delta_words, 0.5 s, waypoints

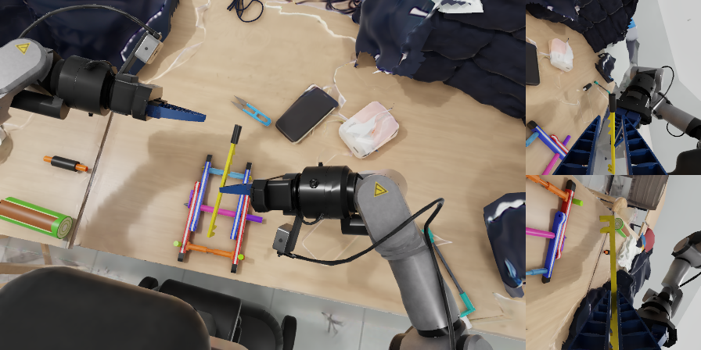R -66 687 130, -90 43 8, -43 -86 -28, 7. L -116 628 248, 97 18 -19, 8 -89 -46, 26. Camera 911, 0 98 22, 100 0 0

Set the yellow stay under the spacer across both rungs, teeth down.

R left 10 up 4 away 6 tipaway 1 ccw 2 tipleft 2 close 7 L right 0 tipaway 0 open 1
